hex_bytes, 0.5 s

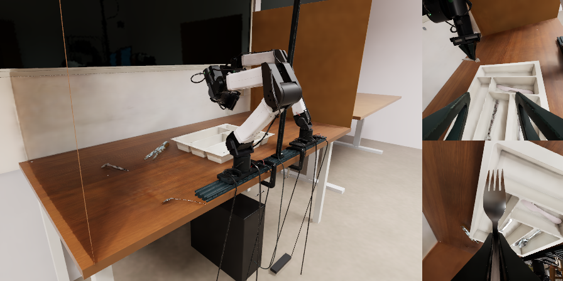R 84 247 1369, -29 94 -19, 89 20 -42, 9. L 79 181 1118, 33 34 88, 84 33 -44, 61. Camera 428, 0 31 95, 100 0 0

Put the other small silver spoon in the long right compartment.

56194B78885A52A82BFFF88879C7D28809F67C7573
